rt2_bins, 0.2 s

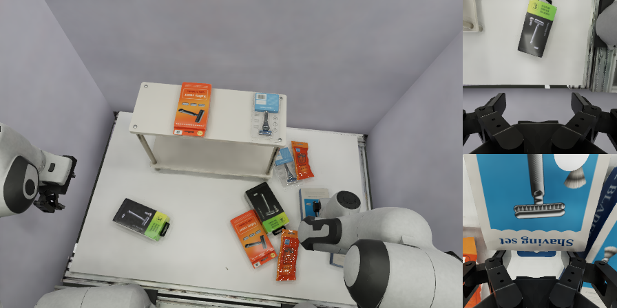R 291 -357 25, -19 -2 -98, 8 -100 0, 66. L 289 457 366, 0 0 -100, -100 -1 0, 85. Camera 69 -17 1177, 43 2 -90, 10 -100 2

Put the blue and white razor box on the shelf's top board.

0 128 128 127 128 128 128 56 128 128 128 128 128 128 0
